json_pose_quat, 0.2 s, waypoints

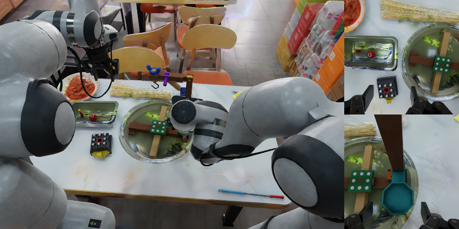R 457 -11 161, 50 -3 -87, -9 -100 -2, 80. L 554 330 326, 3 3 -100, 3 -100 -3, 65. Camera -120 -2 952, 63 5 -78, 8 -100 0
{"right": {"position": [0.457, -0.011, 0.161], "rotation": [0.002, 0.965, -0.047, 0.257], "gripper": 0.080}, "left": {"position": [0.554, 0.330, 0.326], "rotation": [0.014, -1.000, -0.014, -0.015], "gripper": 0.065}}

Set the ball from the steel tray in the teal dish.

{"right": {"position": [0.457, -0.012, 0.162]}, "left": {"position": [0.558, 0.347, 0.292], "rotation": [0.002, -0.999, -0.045, -0.021]}}
